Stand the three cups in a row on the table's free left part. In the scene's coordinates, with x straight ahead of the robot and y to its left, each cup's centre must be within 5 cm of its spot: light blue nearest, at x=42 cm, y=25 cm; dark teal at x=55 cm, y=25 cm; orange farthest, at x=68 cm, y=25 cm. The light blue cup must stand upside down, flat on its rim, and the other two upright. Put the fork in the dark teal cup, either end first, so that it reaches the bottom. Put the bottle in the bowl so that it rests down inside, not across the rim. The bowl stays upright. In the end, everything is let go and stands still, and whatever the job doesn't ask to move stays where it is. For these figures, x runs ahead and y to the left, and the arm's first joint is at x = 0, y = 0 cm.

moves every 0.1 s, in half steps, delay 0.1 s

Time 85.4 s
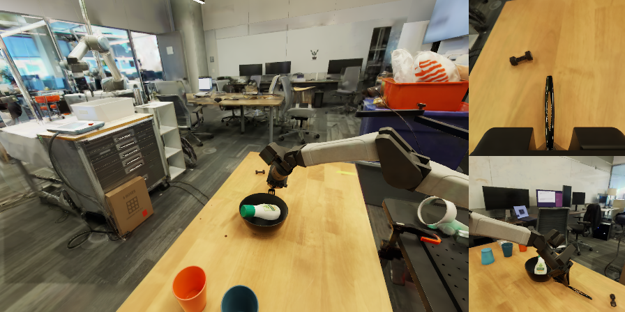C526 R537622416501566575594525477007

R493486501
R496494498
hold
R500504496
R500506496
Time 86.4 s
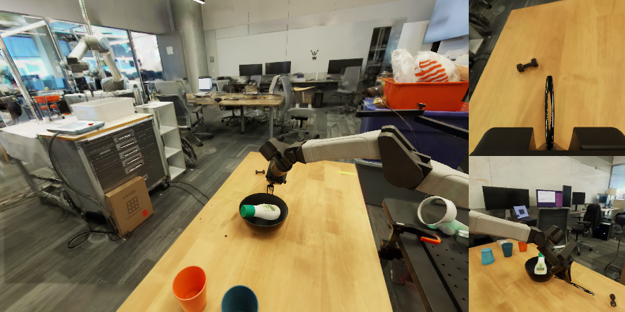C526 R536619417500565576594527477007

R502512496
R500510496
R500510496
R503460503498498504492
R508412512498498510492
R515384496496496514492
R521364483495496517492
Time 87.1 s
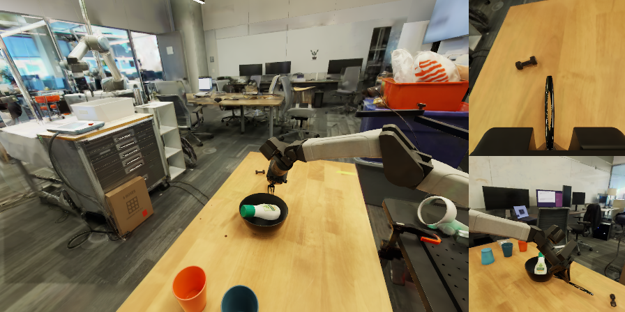C526 R537615416499567574594527477007

R513390455498496519492
R494428438503496519492
R484478421503496514492
R471508413501494512492
R462510407499492513492
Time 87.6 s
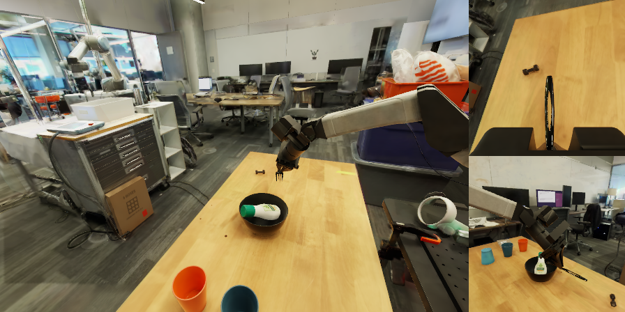C526 R542601404494569572592532477007

R462494411500494515492
R465470421501496518492
R467456426502498521492
R467452426497498523492
R470460419491498520492
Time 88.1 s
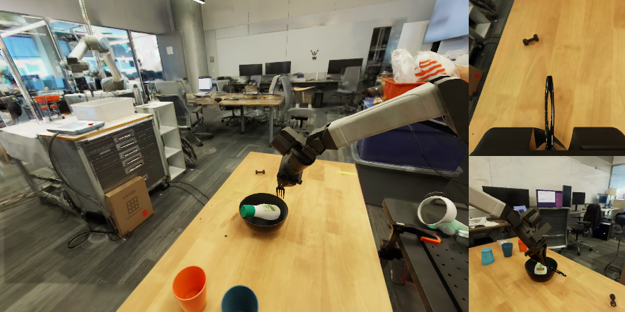C526 R538602386488571569592534480007

R473464416483496519492
R479468412476496516492
R486466408468494514492
R488464407463494514492
R486460408456492516492
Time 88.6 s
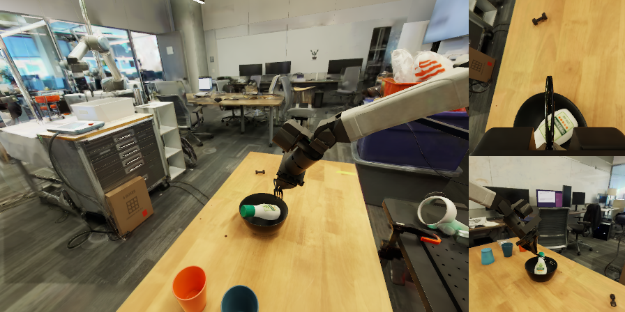C526 R533595371479578559588541477007

R480454411451492518492
R471460413446490518492
R469466412444490517492
R468482414442490514492
R472502415440488508492
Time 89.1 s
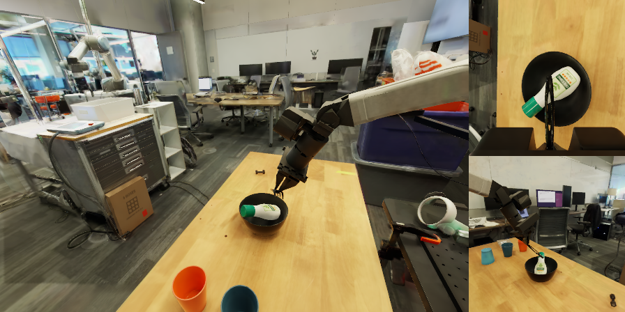C526 R527586357466588533584544468007

R470510415438488508492
R470518410437486505492
R469512406435486504492
R465502406437486505492
R466494404440486507492
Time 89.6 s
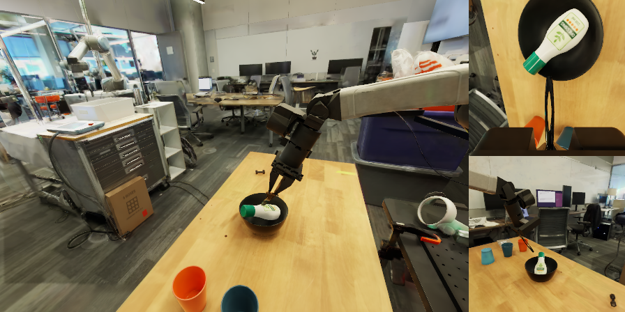C526 R520583344458591499583539460007

R466492398442486507492
R468496390443486506492
R466498389446486505492
R467500392448486503492
R467500396450488504492
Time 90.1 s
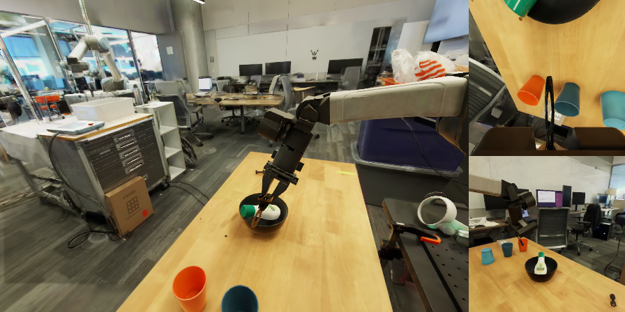C526 R513578327453583469584531456007

R470504399453488503492
R470506399455490504492
R469524406456490507492
R469544412456490507492
R475574437459490508492
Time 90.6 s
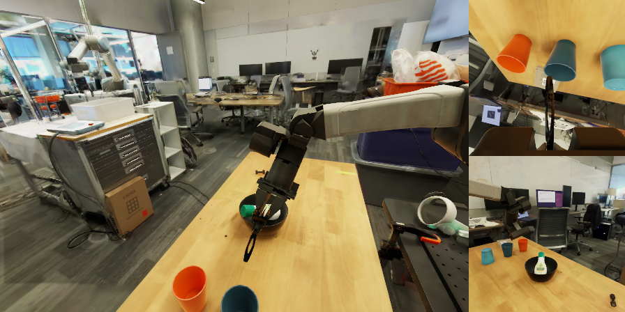C526 R508577309454570445586522455007

R478590460462490512492
R483606479474494510492
R485604489483496508492
R489576495492498508492
R488562497497498507492
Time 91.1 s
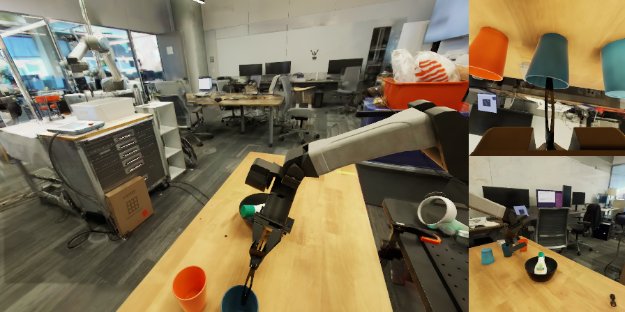C526 R506593304454559434587517454007

R491556496497498507492
R495562498
R499568497
R502562495
R502556495
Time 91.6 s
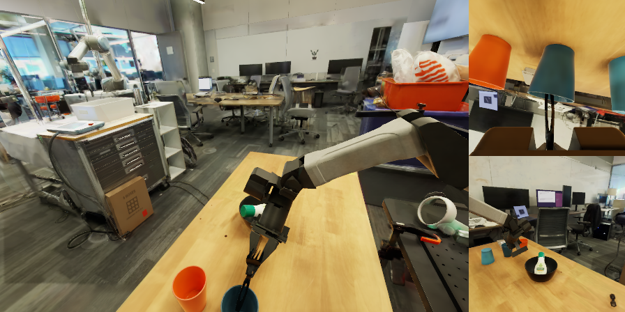C526 R505598304452558434587520454007

R504550495
R504550495
R504554495
R505556493
R507556494
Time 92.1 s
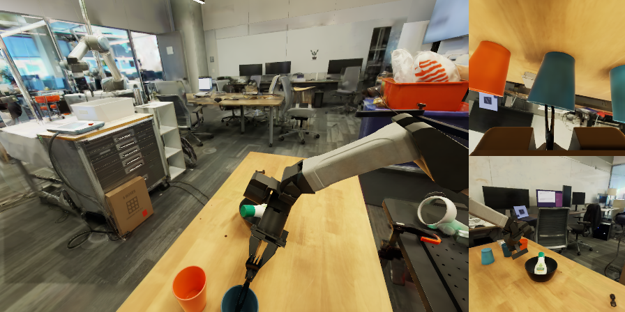C526 R504601305452558434587520454007

R507550494
R507542494
R507538494
R507536494
R507536494
